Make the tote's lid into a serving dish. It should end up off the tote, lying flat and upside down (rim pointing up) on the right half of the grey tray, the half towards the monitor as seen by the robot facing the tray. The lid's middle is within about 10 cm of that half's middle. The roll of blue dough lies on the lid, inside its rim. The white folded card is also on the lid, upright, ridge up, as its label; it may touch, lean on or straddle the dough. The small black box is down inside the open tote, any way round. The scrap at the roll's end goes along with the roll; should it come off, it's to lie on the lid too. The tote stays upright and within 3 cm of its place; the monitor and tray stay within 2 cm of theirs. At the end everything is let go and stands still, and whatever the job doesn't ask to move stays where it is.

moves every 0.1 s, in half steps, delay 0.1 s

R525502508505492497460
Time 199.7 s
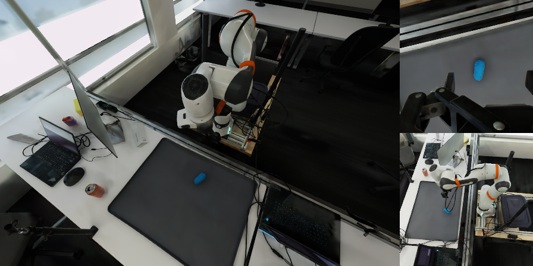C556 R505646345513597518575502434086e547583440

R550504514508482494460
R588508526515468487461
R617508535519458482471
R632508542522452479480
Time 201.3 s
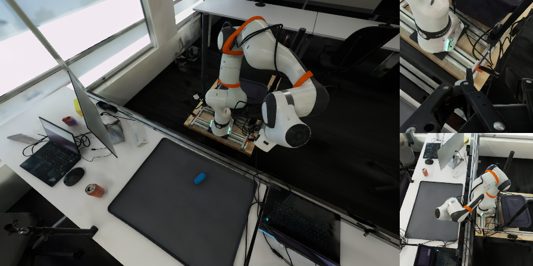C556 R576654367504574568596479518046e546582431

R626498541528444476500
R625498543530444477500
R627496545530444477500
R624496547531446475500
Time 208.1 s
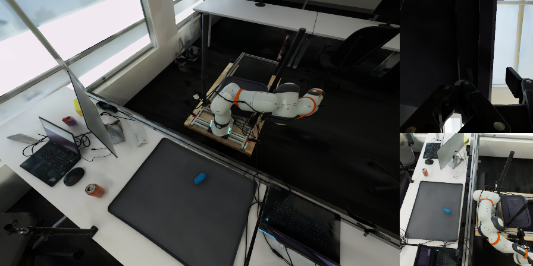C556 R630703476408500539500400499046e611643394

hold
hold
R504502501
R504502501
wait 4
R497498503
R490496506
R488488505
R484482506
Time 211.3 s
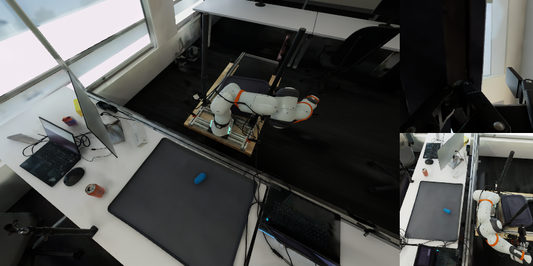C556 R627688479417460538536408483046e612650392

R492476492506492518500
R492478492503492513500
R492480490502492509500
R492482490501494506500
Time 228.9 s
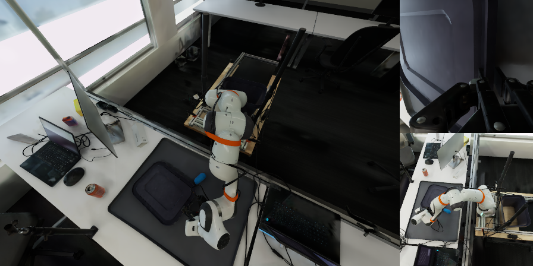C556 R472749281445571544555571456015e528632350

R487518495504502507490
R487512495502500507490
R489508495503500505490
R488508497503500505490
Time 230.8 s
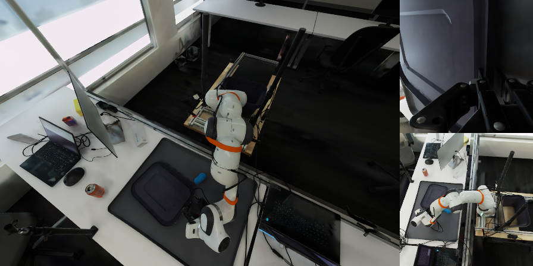C556 R470750280442567546552574457023e530637348

R539446475499500498511
R508442508500504498500
R473442545501508496500
R435450589503512495500
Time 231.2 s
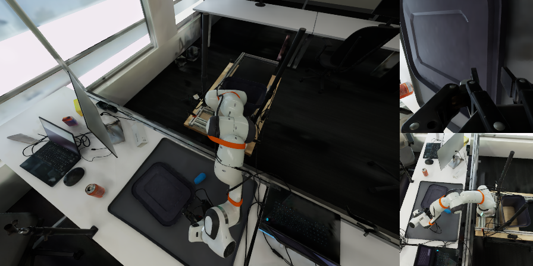C556 R471739280441566548550575457035e530632350

R413458621504514493500
R404466641504516493500
R407472646502514492500
R411478645499512494500
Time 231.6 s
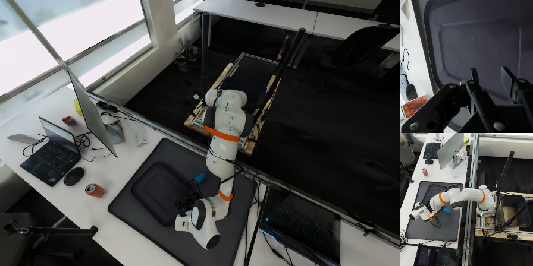C556 R454732299448563557545577455035e525623355

R414482644499510494500
R416486642499510496500
R414490640500508498500
R415498636500508500500
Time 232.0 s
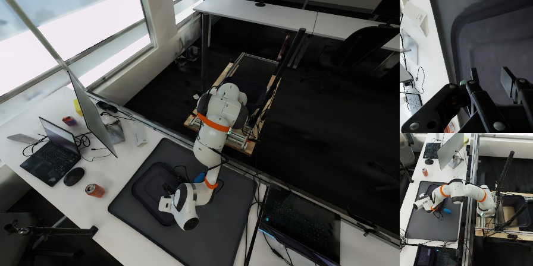C556 R441729318453562563541578454035e519616361

R414502631500508500500
R417510628498506500500
R416512626498506500500
R417518622498506501500
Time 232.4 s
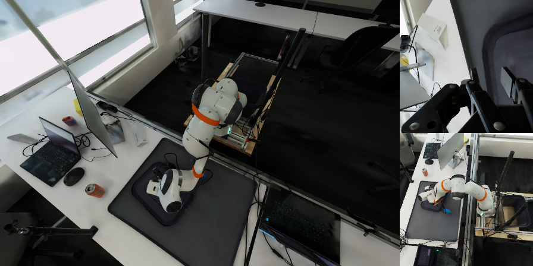C556 R424728342458559569535581453035e513612366

R417522620498506501500
R418528616500504502500
R419532614499504504500
R420536610499504504500
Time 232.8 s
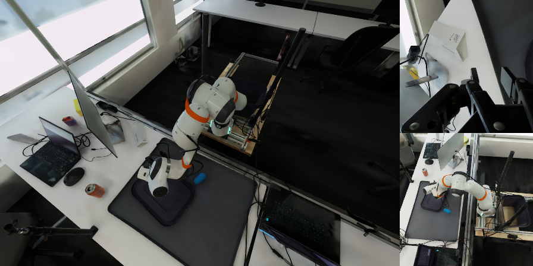C556 R412729359461556573531583453035e507612369

R418542610499506504500
R414548607501506506500
R412552606501504506500
R417550595501504506500
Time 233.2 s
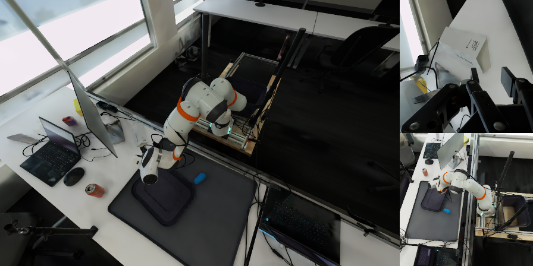C556 R399732380465554577526584453035e500614372

R420548583501504506500
R431542562501502506500
R440538543499500506500
R459534517497496503500
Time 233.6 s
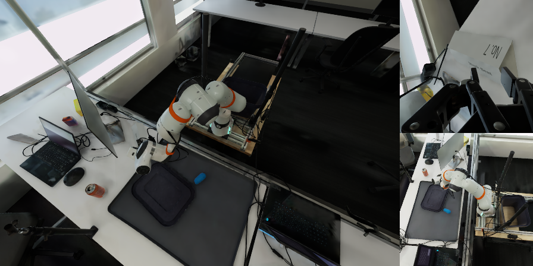C556 R391735392467551579522586453035e495618372

R473528500497494503500
R482524489497492503500
R487522486496492501500
R489522487496494501500
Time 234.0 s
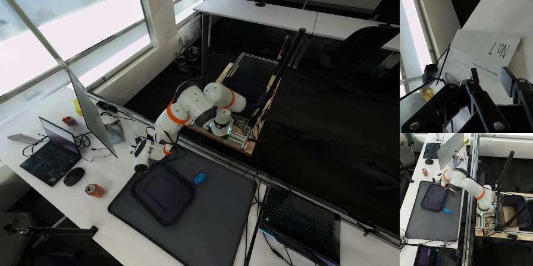C556 R389735394467551580521586454035e493620372

R491522487496494501500
R492520490498494501500
R495516495
R497512497
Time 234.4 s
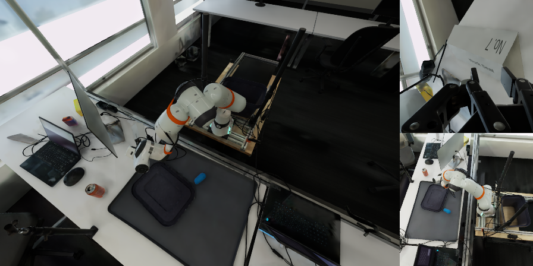C556 R388738392464552578523586454035e493621372

R499506498
hold
hold
hold
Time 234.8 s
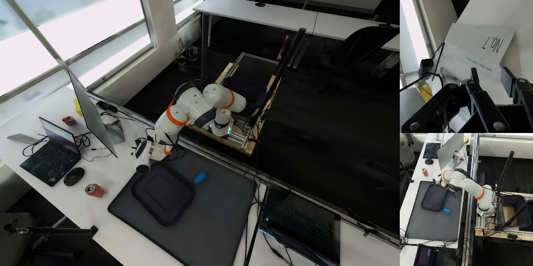C556 R387738392464552578522586453035e492621372

hold
R504498501
R504498501
R504498501
R504498501
R503496503
R500504510500502500530
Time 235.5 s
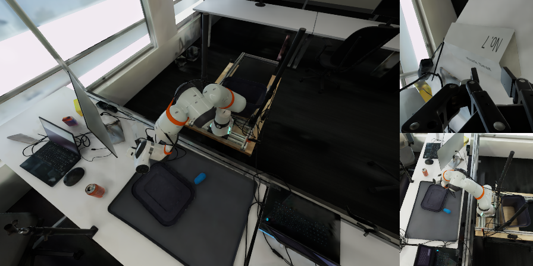C556 R387739392464552578522585453035e492621372

R496512517500500500530
R492520523498500500528
R489526526498500500519
R489532526498500500510
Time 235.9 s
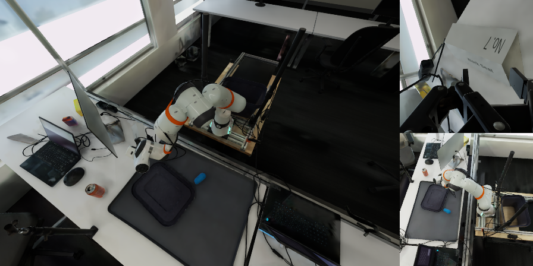C556 R386740394465552578522585453064e491622372

R489534526
R488534524
R486532523
R484526525504496501500
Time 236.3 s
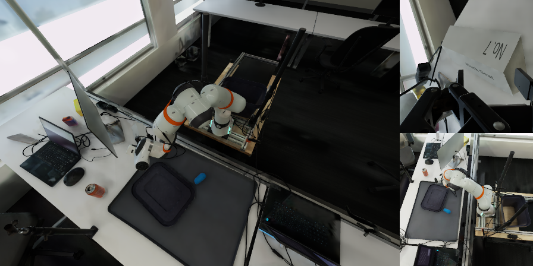C556 R385744399465553578522585452066e489624373

R481518526505496503500
R479512526509498504500
R477508527509498506500
R474506529511498507500
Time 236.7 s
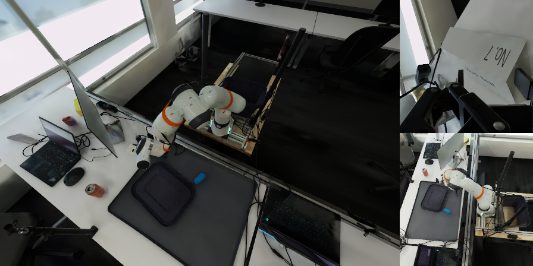C556 R384746402464551579522586454066e487626373

R474504531511498507500
R478504521509498506500
R481502512507498504500
R485500504505498503500
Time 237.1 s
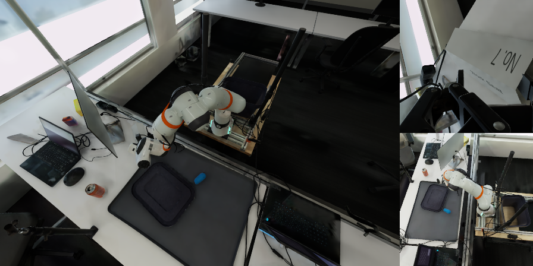C556 R383746406464547580520588457066e487628372

R485498501
R487498503
R489498503
R491498502
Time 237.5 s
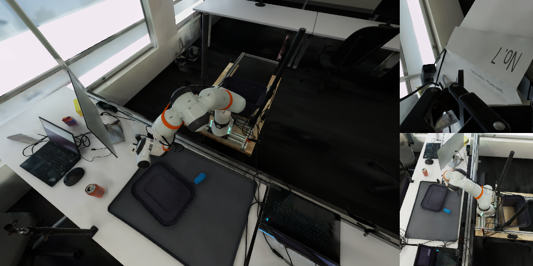C556 R382746406463547580520589458066e486629372

R494498501
hold
hold
hold
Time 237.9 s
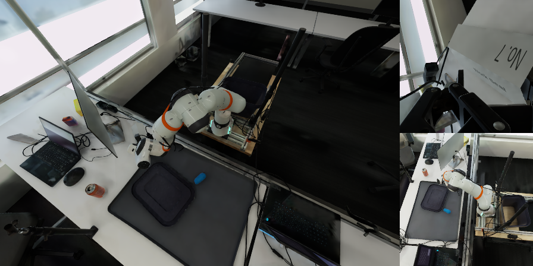C556 R381746406462545581519589460066e487630371

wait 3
R504502501
R504502499
R504502499
R504496499504500501500
R504488499507500504500
R504480499513500507500
R504474501518502509500
R504466501522500510500
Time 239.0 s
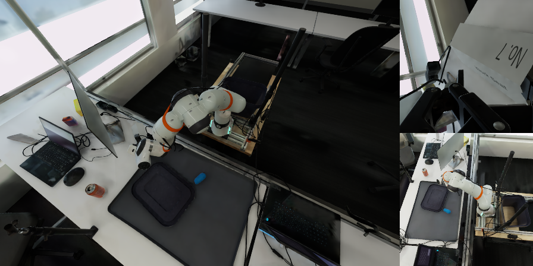C556 R381744406461541583517591463066e488631369

R500460500524500510500
R496456501524500510500
R493454502524498512500
R491464502518498509500
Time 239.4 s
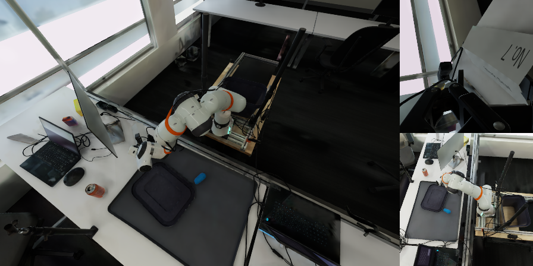C556 R382740406461533586514594470066e490632367

R493476502513498505500
R493484502509498504500
R493486502509498504500
R493486502507498504500
